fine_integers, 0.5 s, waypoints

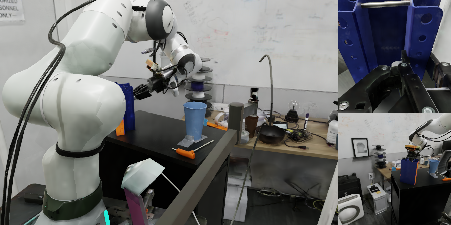R 578 142 121, -52 74 -42, 82 57 -1, 27. Camera -419 -347 455, 90 28 -34, 30 -95 0
57815,14175,12096,-9654,-18197,-5952,2668

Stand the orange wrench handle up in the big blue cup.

57795,14226,11952,-9681,-18291,-5914,4846
